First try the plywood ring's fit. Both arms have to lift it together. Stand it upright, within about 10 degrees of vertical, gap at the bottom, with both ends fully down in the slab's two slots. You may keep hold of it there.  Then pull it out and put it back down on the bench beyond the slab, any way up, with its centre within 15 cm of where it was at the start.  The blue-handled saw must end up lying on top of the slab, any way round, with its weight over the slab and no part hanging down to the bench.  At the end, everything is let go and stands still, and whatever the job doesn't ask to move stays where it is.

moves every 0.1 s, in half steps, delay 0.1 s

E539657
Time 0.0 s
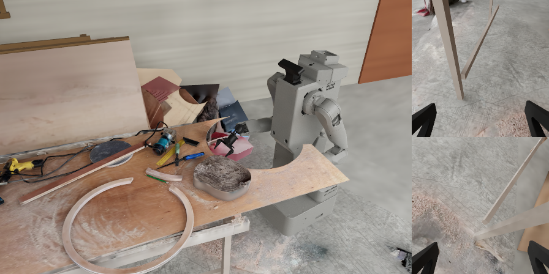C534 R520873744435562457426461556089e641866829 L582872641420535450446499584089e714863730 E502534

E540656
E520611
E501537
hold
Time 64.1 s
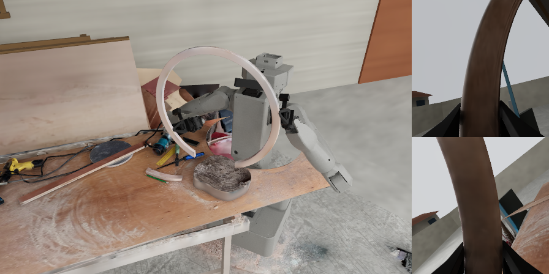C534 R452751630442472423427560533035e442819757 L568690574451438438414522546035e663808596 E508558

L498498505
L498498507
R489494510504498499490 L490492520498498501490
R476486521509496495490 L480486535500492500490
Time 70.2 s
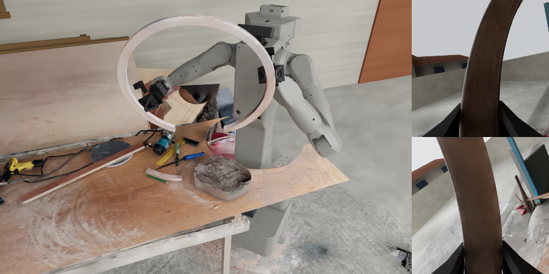C534 R428696585474501404420556522035e434745734 L556640558479459411403520514035e634747592 E508558

hold
hold
hold
hold
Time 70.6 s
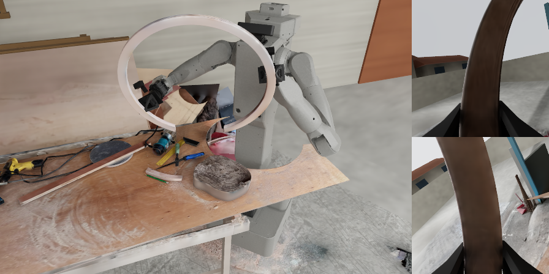C534 R428696585474502403420556522035e435744734 L557640558479460411403520514035e634747594 E508558

hold
hold
hold
hold
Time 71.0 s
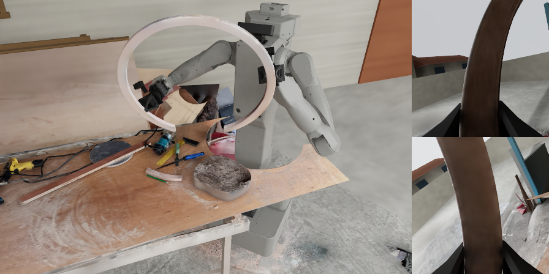C534 R428697585474502403420556523035e436745734 L556640558479460411403520514035e634748594 E508558

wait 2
R510508516497504499490 L508506504498504501490
R522518532494508500490 L517518507494508502490
R538534546494512500490 L525530510492512503490
R545548550496512499490 L529538509492512501490e580532552
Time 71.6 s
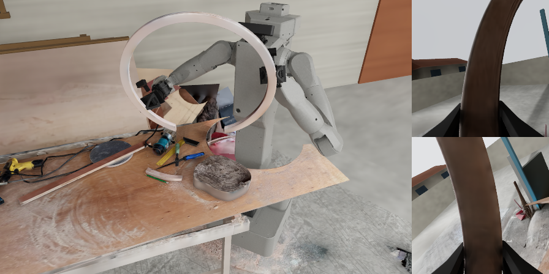C534 R430697589469497405420556524035e437746738 L558642560476457413403519518035e639749597 E508558

R540544547496510499490 L527534510492512501490e566534555
R538542548496510499490 L525536510492512501490
R542542551496510499490 L525538510492512503490
R540540547496510499490 L523532511492512501490e573514555
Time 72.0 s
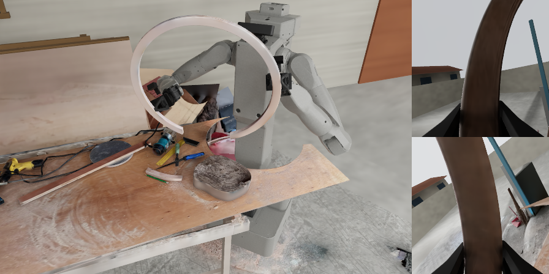C534 R438704599461491408422556528035e442750747 L563648561469451418405519525035e654755607 E508558

R540546547496510499490 L523536511494512500490e564518560
R540546547496510499490 L520540510494512500490
R537546544496510499490 L519540510496512499490
R537552544497510499490 L518542508496510499490
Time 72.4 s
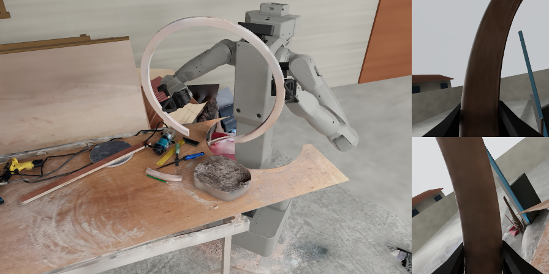C534 R445710609454485413424557530035e447754756 L568654564462446425407519532035e667758618 E508558

R538552546497510499490e554532544 L515544507496510501490
R533550544497510499490e559536540 L513542506496510499490
R534556543499510498490 L511546507497510499490
R533560545499510498490 L510552505498512501490
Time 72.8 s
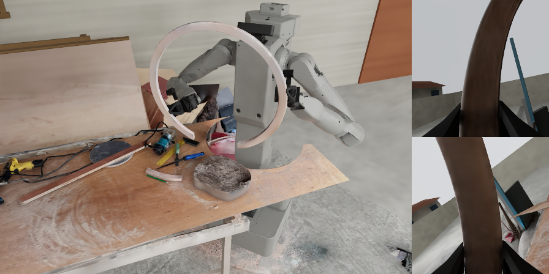C534 R451718618447480417425558534035e457760764 L571661566457442430410520539035e678758629 E508558

R530554542500510500490e569528543 L508550504498510501490
R528558543502510499490e582534545 L505554502500510500490
R531564544501510497490 L503556501500510500490
R529560540501508497490 L503552503500510500490
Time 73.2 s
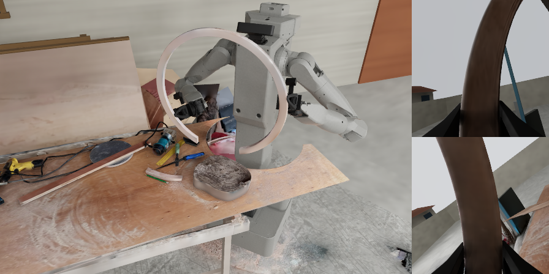C534 R457729628440476423428558538035e472765774 L573671568452439437413520546035e685758640 E508558

R527560539503508497490e583518543 L503556501500510500490
R527560539502510499490e598522543 L503558501500510500490
R527562541501510497490 L499556503500510500490
R525568540503510497490 L496562501501510497490
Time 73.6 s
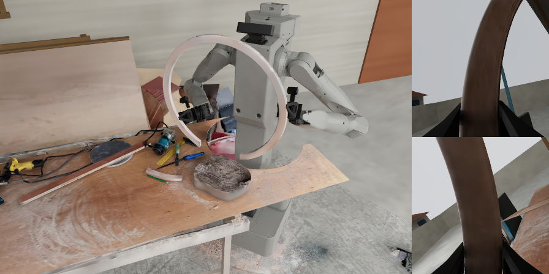C534 R461738635436475427430558542035e485768781 L573680569449438441416520551035e689758647 E508558

R522566539504508499490e582502539 L498564501502510499490
R522558537504508499490e587502535 L498560501502508499490
R524564538503510497490 L494560502502508499490
R525566540503510497490 L494564502502510499490
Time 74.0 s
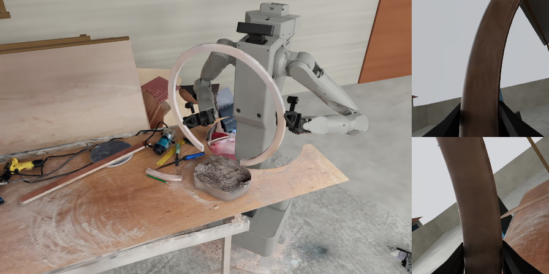C534 R466751644431475432433558546035e502769789 L573692570445437445420521556035e692758654 E508558

R521558535504508499490e575492526 L496560501503508501490
R522560537504508499490e583492525 L496562499504508499490
R525564540503510497490 L494564502502510499490
R525558536504508499490 L496560501502510499490
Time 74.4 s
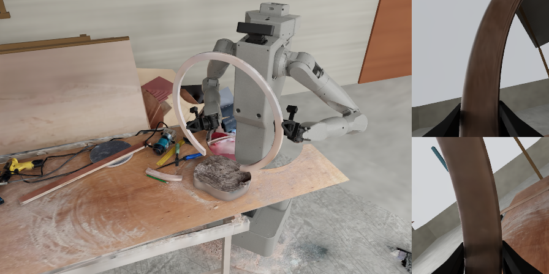C534 R470762651427474437436558551035e514768793 L572704571441437449424521562035e692759658 E508558

R522556532504506499490 L496556501503508501490
R521550529504506499490e561490510 L494550502502508499490
R520544525502506499490e566492506 L496542501502506499490
R517538519503506497490 L498534501502506499490
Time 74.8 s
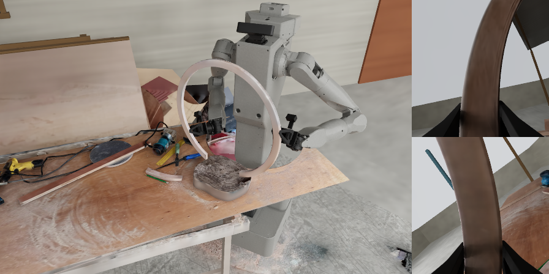C534 R473771658424474441438558554035e524766796 L571714572439437452428520566035e693759660 E508558

R513526512 L498524501
R510520509504502499490 L497520499
R510518509e534494501 L498518501503502501490
R509516507e542496498 L499518498
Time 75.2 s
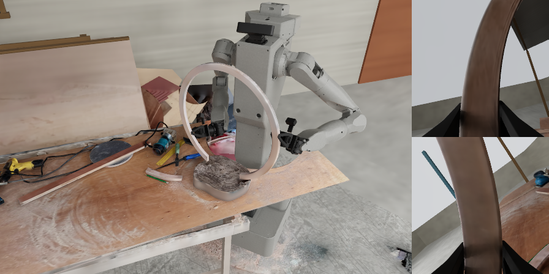C534 R474775660423474442439557555035e530766797 L571717572438437453429520567035e693759661 E508558

R511516507501502497490 L499516498502502499490
R510516505 L499514498
R510514505 L501514497503502501490
R508512504502500499490 L499514498e491508512
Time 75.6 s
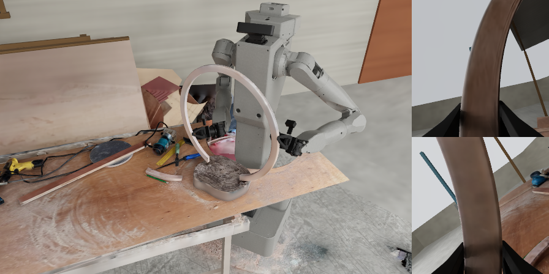C534 R476778662422474444440558556035e536765796 L570720573437437455430521568035e692760662 E508558

R507506502e527496497 L501510496e491508512
R506502498e525496498 L501506496
R506500498 L501502496
R505500496 L501502497
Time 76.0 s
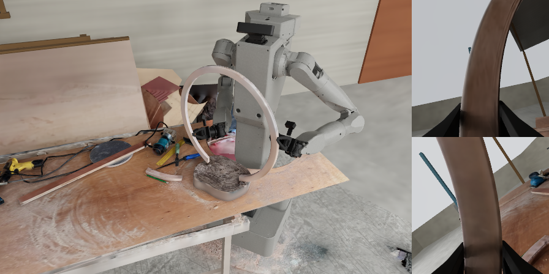C534 R476779663421474444441558556035e539765796 L570721573437437455430520569035e691761663 E508558

R505500496 L501504497
R505500496 L501502496
R503498497 L501500496
hold
hold
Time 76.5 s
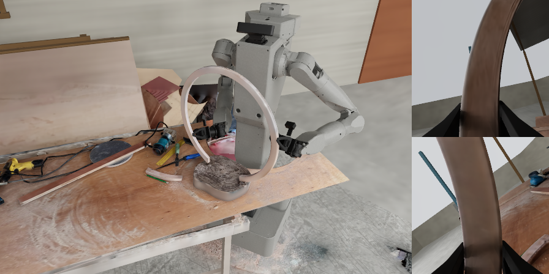C534 R476779663421474444441557557035e539765796 L570722572437437455430520569035e691761663 E508558

hold
R500504500 L498500501
R499510503 L496504501500502500490
R499508503499502498490e521498494 L496504501
R499510503e529498492 L494502502
R501512502 L492500503497502499490e488510508
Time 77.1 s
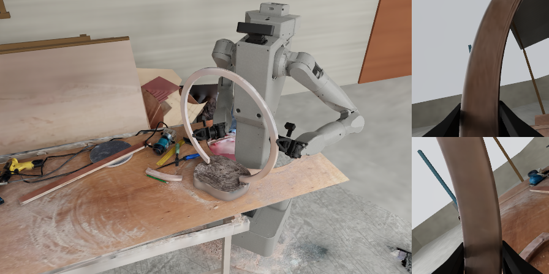C534 R476781663421475444441557557035e540765796 L570723572437438454431520569035e691762663 E508558

R499510503 L493498505e487512511
R498504501 L497496503
Re516498497 L497494503
Re516498497 L497494503
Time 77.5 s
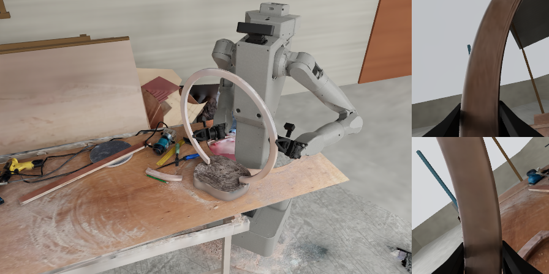C534 R476782663421475444442558557035e543765795 L569724572436438455431520569035e689763664 E508558

L499494503
L499494503
L499496503
L499496503
L500496500
L500496500
L500496500
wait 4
R501502502 L499500503
R497506503 L495504504
R497510503 L497508503
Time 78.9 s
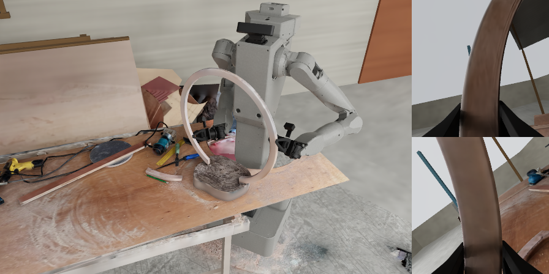C534 R476783663421475444442558557035e544765794 L569724573436438455431521569035e689763664 E508558

R498510501e529496492 L498512501
R500508500e538498487 L499512498
R501512502 L499514498e487512517
R501514502 L497518499e485512518
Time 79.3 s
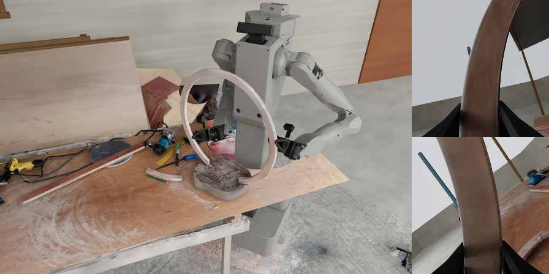C534 R476784663421474445441558556035e548766793 L569725573436437456431521569035e688764665 E508558

R500512500e526498489 L497518499
R500506500e526496491 L499514498
L501510497
L502506499
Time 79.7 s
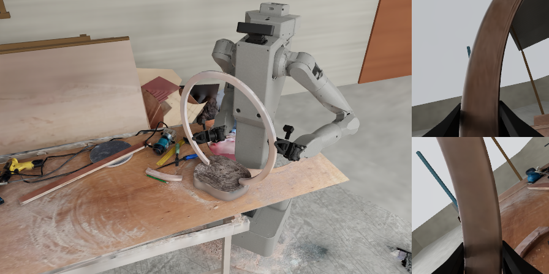C534 R476786663421475445442559557035e552766791 L568727573436437456431521569035e686766667 E508558

L499504498
L499504498
L499504498
L499504498
hold
R498500501 L500506500
R498502501 L500510500
R498506501e526496491 L500514500
R498506501e533496486 L499514498
R501504502502500499490 L499512498502500499490e486510515
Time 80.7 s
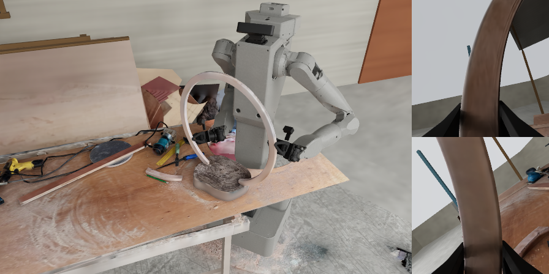C534 R475787663421475444441558557035e553765790 L569729573436437455431520569035e686767668 E508558

R501504502 L499512498e483512519
R498506501 L499516498
R498508501503500501490e521498488 L499520498503498501490
R498506501e523498487 L500518500
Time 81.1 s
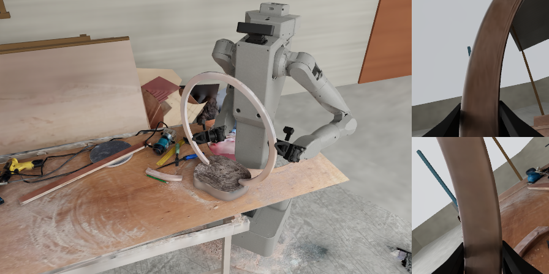C534 R475787663421475444441558557035e556765789 L569729573437436456431520569035e684768670 E508558

R499506503 L497516499
R499506503 L496516499
R498506501 L496516499
R498504501 L496516499
R498504501 L496516499
R498504501 L496514499
R498504501 L496512499
L496512499
L496510499
L496510499
L496510499
L496510499
L496510499
L496512499
L497510499
L496510499
L496510499
L497510499
R498502501 L496514499
R499504503 L496516499
R497504503 L496520499
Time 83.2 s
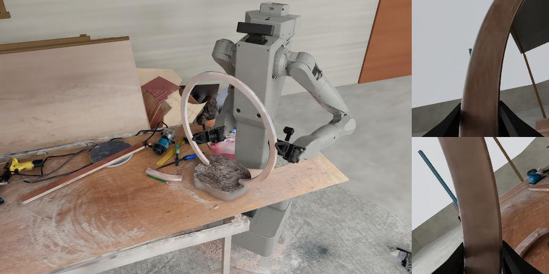C534 R475787663422474444440557557035e558765788 L569729573439435456430519569035e683769670 E508558

R497506503 L496522499
R497506503e513498493 L495522498505502496490
R496504501e513498493 L495520498505502496490e491506512
R496504501 L495520498505502496490e491506512
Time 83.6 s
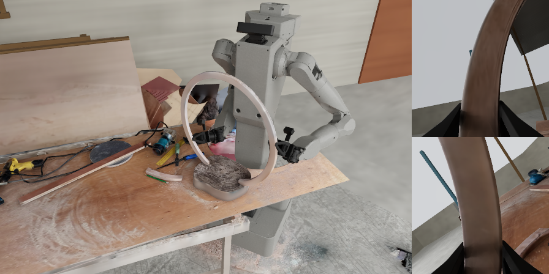C534 R475787663422473444440557556035e559765788 L569729573439434456430519569035e682769671 E508558

R497504503 L495522498505500496490
R497504503 L495522498504500494490
R499504503 L495522498504500494490
R499504503 L495522498504500494490
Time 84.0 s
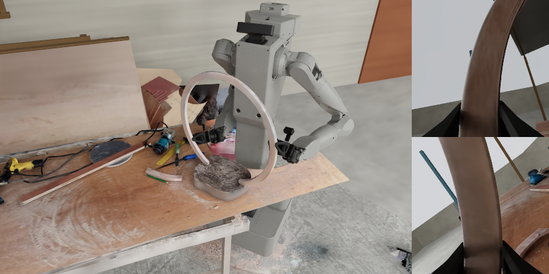C534 R475787663422473444440557556035e560765787 L569728574440433456430519569035e681770672 E508558

R497504503 L495522498504500494490
R499504503 L495522498504500494490
R499504503 L495522498504500494490
R499504503 L495522498504500494490
R499504503 L495520498504500494490
R497504503 L495522498504500494490
R497504503 L495522498504500494490
R499504503 L495522498504500494490
R499504503 L495522498504500494490
R499504503 L495522498504500494490
R497504503 L495522498504500494490
R497504503 L495522498504500494490
R497506503 L495520498504500494490
R497510503 L495518498504500494490
R497512503 L495516498504500494490
R497514503 L496514495504500494490
R497510503 L498516494507500495490
R497508503e509500495 L498516494507500495490e493504511
R499508503e509498495 L500518494507500495490e493504511
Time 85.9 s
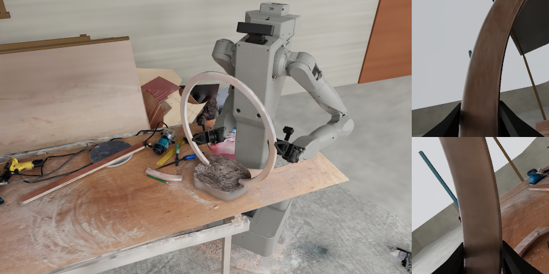C534 R475788663422473444440557556035e560765787 L569728574439434457430519569035e681771672 E508558

R499508503 L500518494505500496490
R499508503 L499516492505500496490
R499508503 L500516494505500496490
R499508503 L500518494505500496490
R499506503 L500518494505500496490
R499508503 L500516494505500496490
R499508503 L499516492505500496490
R499508503 L499518492505500496490
R499508503 L500518494505500496490
R499508503 L500516494505500496490
R499508503 L500516494505500496490
R499508503 L499518492505500496490
R499508503 L499516492505500496490
R499508503 L500518494505500496490
R499506503 L500518494505500496490
R499506503 L500518494505500496490
R497508503 L498516494505500496490
R495510504 L496516495505500496490
R496510506 L495518498505500496490
R494512506 L495516498505500496490e488508515
R494510506 L495516498505500496490e488508515
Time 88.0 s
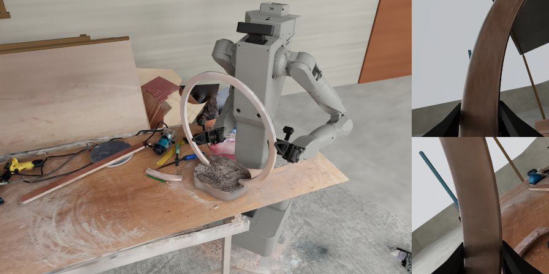C534 R475788663422473444440557556035e561765787 L569728574439434457430519569035e680771673 E508558

R494510506e505498496 L495518498505500496490
R496510506e505498496 L495518498505500496490
R496510506 L497518497505500496490
R496510506 L497516497505500496490
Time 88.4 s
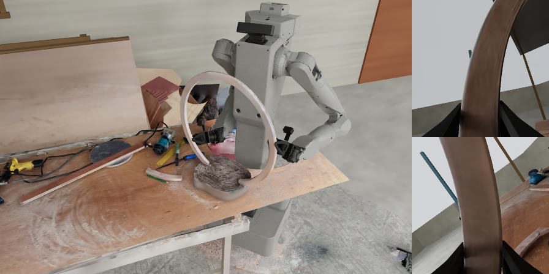C534 R475788663422473444440557556035e561765786 L569728574439434457430519569035e679773675 E508558

R496512506 L497518497505500496490
R496512506 L495518498505500496490
R496510506 L495518498505500496490
R496510506 L497518497505500496490
R496510506 L497516497505500496490
R496510506 L495516498505500496490
R496510506 L495518498505500496490
R496512506 L497518497505500496490
R496510506 L497516497505500496490
R496510506 L495518498505500496490
R496512506 L495518498505500496490
R496512506 L497518497505500496490
R496510506 L497516497505500496490
R496510506 L495516498505500496490
R497500503 L496514495504500494490
R501490502 L498512494504500494490
R504478499501502496490 L498492494502500493490
R507464495 L500472494502500493490
R508438497 L502444495
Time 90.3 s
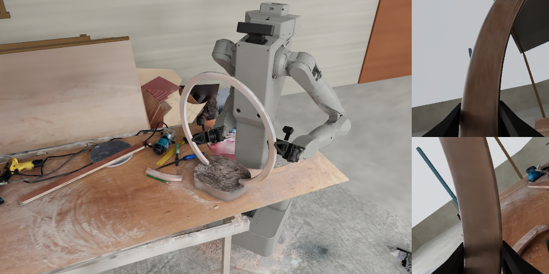C534 R475788663421477443442557558035e562764787 L568728573437437455431520569036e679772674 E508558

R508416497494500502490 L506422498
R482412491494498502490e471498519 L487418500496496501490e491504475
R455424480496494501490e438514518 L468432494499494498490
R446434474498492501490 L460444489499492498490
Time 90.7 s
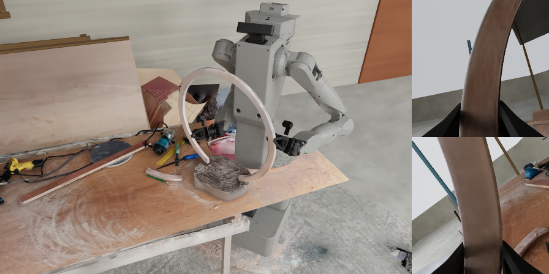C534 R473782663421483442444557560035e562763789 L565722572435442451431520569035e680771672 E508558

R441434470497492503490 L457448488500492500490
R440444468498492501490 L454452484499492498490
R437448465499492498490 L449456482501492497490
R462448475494494502490e444518497 L473458490
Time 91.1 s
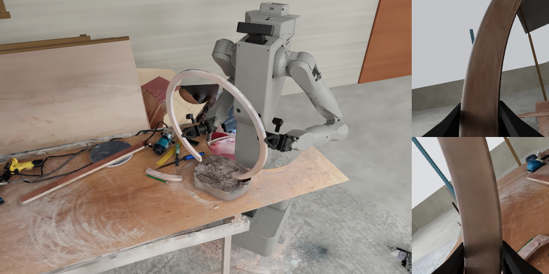C534 R458778657424492436443556561035e548768789 L553720568435450443428519566035e671776666 E508558

R462450477496496501490e443516495 L468458488498496501490
R446458474501494497490 L454464478503494497490
R434456468501494497490 L438462473504494494490
R459446474495496504490 L467452484
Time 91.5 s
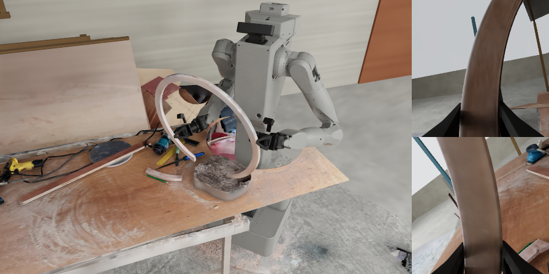C534 R448777654426500433444555562035e537771788 L543720565434458438426518565035e662780660 E508558

R463452473496496501490 L467458480498496501490
R451462471501494497490 L455470474503494497490
R435460466502494495490 L437470467506492494490e432506441
R460450472496496501490 L467456480e457500456
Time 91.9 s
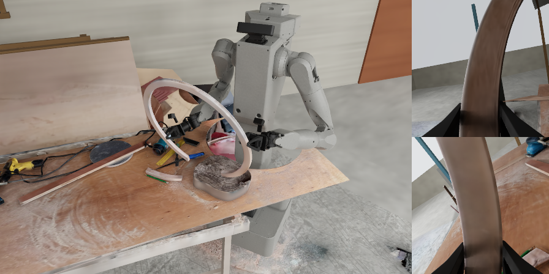C534 R437776650428509431445554564035e527774785 L533721560434466433425518564035e652782654 E508558

R464452470496496501490 L469460477497496499490
R453462468501494497490 L459476468502494495490
R436464463505492496490 L442478463508492493490
R458450470497496503490 L468464475
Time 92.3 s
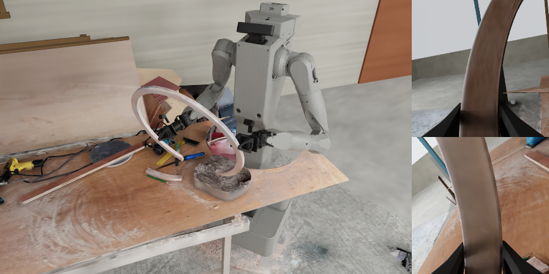C534 R427777646431519430447552567035e517777780 L523723555435475428424518563035e643783647 E508558

R461450467497496503490 L470464475500494500490
R455466463503494497490 L458482466505494496490
R440468457506492494490 L443490459511492494490
R457454469 L467472473
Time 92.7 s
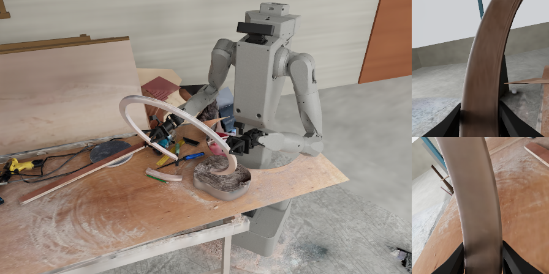C534 R420777642434528430447550569035e507778775 L515725550436483425423518561035e633784643 E508558

R460452465497496503490 L472468474502496499490e457490469
R457468462501494497490 L462486465507494495490e449486465
R443472454506492494490 L448498455511492494490
R458460466 L468478471
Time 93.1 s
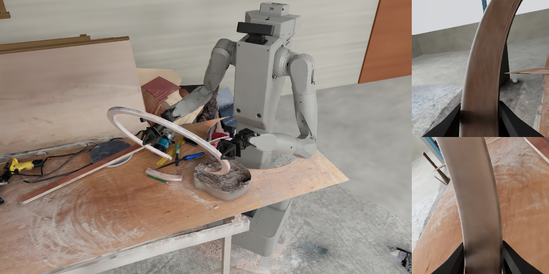C534 R410778638439537430447546571035e496779769 L506729545438493421422517560035e623783639 E508558

R459454463499496503490 L475476471504494501490
R456468458503494497490 L466492463509494497490
R447476451507492495490 L452506455513492493490
R461460463 L470484470504496499490
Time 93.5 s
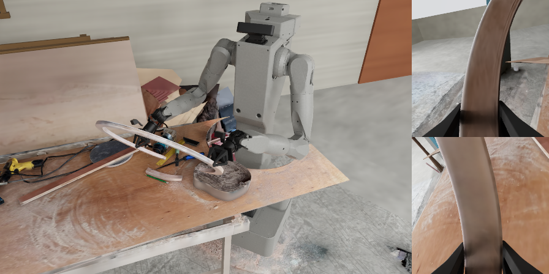C534 R400780633444549433447541574035e484778761 L497736538442506419420515558035e611782636 E508558

R463460462498496501490 L477482470504494499490
R459474457505494496490 L470500462511494496490
R448478450509492495490 L459518455517492494490
R461462463 L472492470506494500490
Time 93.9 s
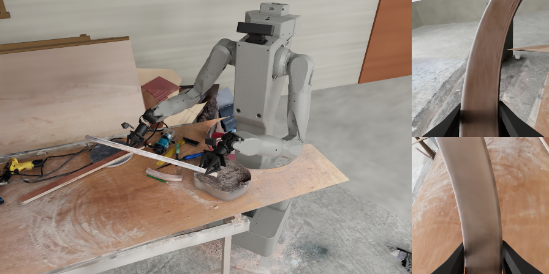C534 R392783629450559437447536577035e474775754 L490743533446518418419514557035e602779634 E508558

R464460460498496501490e442472474 L477486470504494501490e468480475
R462476454505494496490e432462469 L477508464511494496490e463476473
R448480450509492495490 L468526456517492494490
R465466461 L479498469508494499490
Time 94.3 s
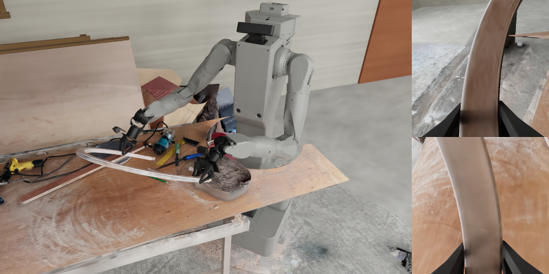C534 R386785625454567441446532578035e465771749 L485749529449527418418513555035e595777632 E508558

R467466461498496501490 L480494473506496500490
R469482454503496497490e435450472 L480512467509494497490e470476477
R457488451509494495490e420438467 L474534463515492495490e465470472
R462472465e435444485 L482508474508494499490
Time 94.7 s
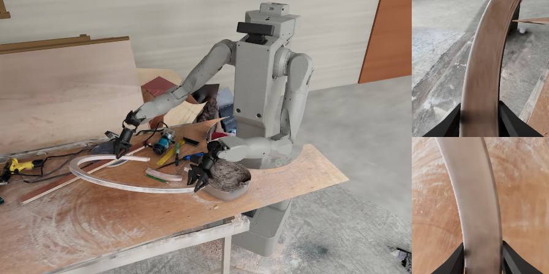C534 R379789621459574447445526579035e456766742 L480758525453538420417511554035e588774630 E508558

R465466461499496503490 L483496476506496500490
R466480457502496499490 L482510473508494499490
R466494453508494497490e451452452 L479536469514494497490
R480484461e454450478 L489514476508494499490e490478472
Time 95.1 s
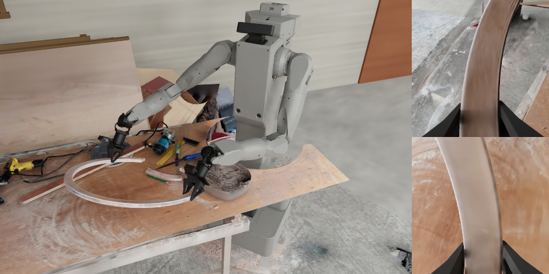C534 R372793617465582455442519580035e446757736 L476770522458549423415509552035e583771628 E508558

R471476466498498501490 L490508478506494500490e497476467
R471486459501498497490 L482510474507496502490
R472498451505496496490e465458444 L483528470512496498490
R483490459e467456472 L490510478506496500490
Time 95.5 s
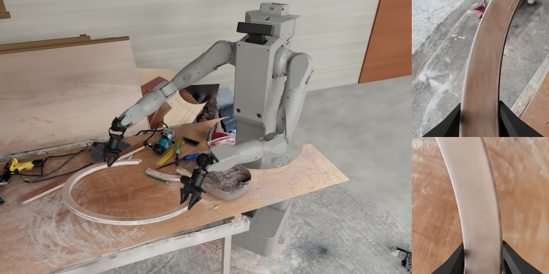C534 R368798615468587462441513580035e440751730 L474781520463558427414507550035e580768625 E508558

R475486464498498501490 L489510481506496500490e491478476
R468490463500496500490 L481518481507496502490e488472472
R473502454503496497490e479466442 L484530474509494501490
R488496455e478464463 L497508473
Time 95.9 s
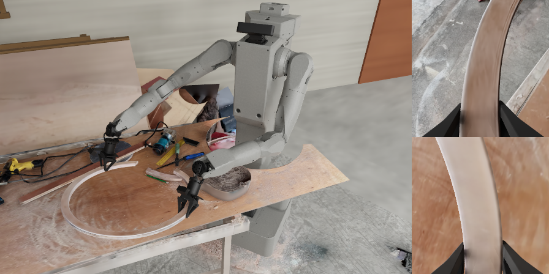C534 R364803613472591469439508579035e436746723 L471792520466565432413505549035e577765623 E508558

R483492459498498501490 L495514480504496501490
R476498462500498500490 L486522484507496502490e485472476
R477510459504496499490 L483534483510496499490e479466471
R490502459e490472459 L496508476
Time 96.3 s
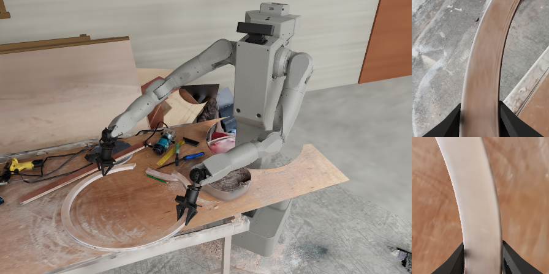C534 R361808612474593475438504578035e435742715 L470802521468570436412503547035e574762622 E508558

R492502454494498502490e488470462 L498508475503496501490
R477500459497498503490 L489522481503496503490
R474512463501498502490 L482536485505496502490
R489504464 L491512482e484472480
